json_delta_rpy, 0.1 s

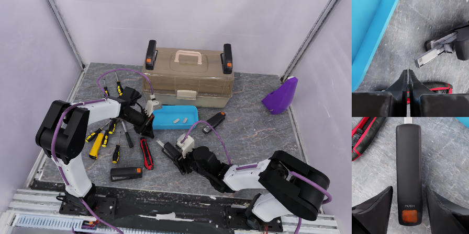R 207 -19 44, 54 69 -47, 78 -62 -1, 47. L 303 105 50, 3 -71 -70, -74 -49 46, 0. Camera -127 -19 854, 55 3 -83, 7 -100 1

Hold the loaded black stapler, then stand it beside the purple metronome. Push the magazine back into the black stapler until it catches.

{"right": {"position": {"x": 0.4, "y": 0.4, "z": -0.7}}, "left": {"position": {"x": 0.1, "y": -0.4, "z": -1.1}}}
